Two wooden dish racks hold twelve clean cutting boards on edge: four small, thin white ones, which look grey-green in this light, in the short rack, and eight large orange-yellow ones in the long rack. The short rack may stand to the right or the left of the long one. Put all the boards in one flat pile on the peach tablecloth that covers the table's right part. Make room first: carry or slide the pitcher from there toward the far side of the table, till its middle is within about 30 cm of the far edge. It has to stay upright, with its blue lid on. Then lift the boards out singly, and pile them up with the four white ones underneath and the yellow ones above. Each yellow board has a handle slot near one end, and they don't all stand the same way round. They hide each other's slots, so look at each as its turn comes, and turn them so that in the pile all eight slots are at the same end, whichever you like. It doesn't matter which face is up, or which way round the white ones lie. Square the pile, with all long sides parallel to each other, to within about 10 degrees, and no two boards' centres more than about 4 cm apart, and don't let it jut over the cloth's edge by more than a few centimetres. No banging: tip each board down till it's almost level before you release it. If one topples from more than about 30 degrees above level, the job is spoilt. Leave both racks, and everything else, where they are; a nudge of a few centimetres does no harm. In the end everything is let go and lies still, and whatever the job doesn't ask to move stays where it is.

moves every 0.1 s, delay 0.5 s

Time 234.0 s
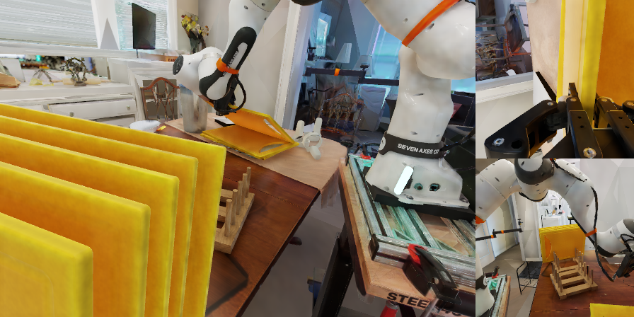C525 R501564511559550563466587463013e539461407

R516507510508500491490
R517505509507500491490
R518505509506500492490
R518505508506500492490
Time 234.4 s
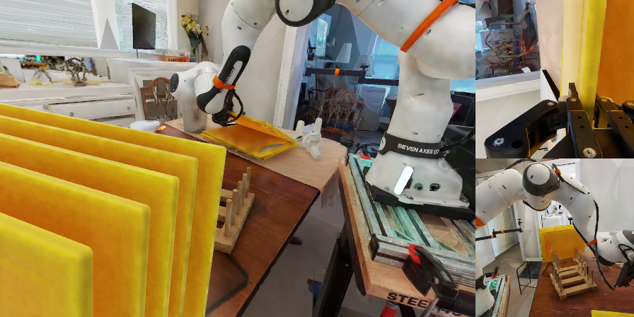C525 R500569511561543567470590469013e535469407

R518506508506500492490
R519505507506500492490
R519503507506501492490
R519500507505501492490
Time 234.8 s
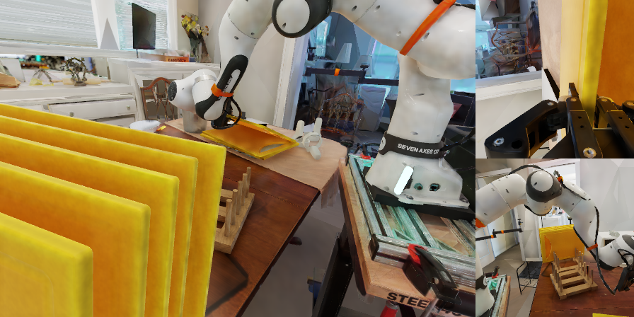C525 R499572512562540568472592472013e534474407

R519499507505501493490
R520498507505501493490
R520497507504501493490
R518497507504500494490
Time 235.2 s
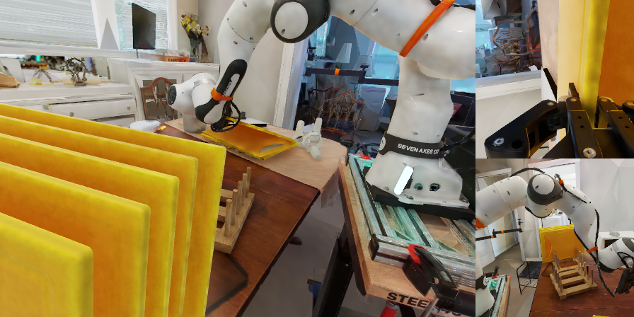C525 R499575512562538569473592473013e533477407

R514496505503500495490
R509495503502500497490
R505495501
R501495499
